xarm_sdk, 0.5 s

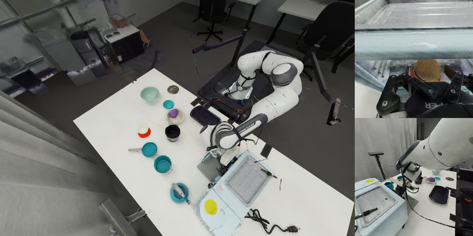R 633 304 90, 9 83 -55, 99 -11 0, 88. Camera 970 154 990, -39 -36 -85, -67 74 -1
arm.set_servo_cartesian([632.6, 304.3, 89.9, 179.5, -56.9, 84.2])
arm.set_gripper_position(850)

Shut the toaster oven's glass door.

arm.set_servo_cartesian([622.6, 246.1, 106.1, 179.4, -56.8, 84.3])
arm.set_gripper_position(849)
